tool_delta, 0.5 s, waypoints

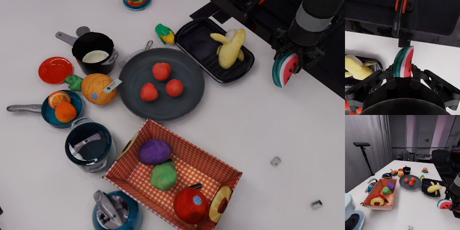R 317 668 495, -1 100 -3, 77 -1 -64, 49. Camera 753, 0 89 45, 100 0 0

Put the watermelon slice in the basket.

R299493461494485533460
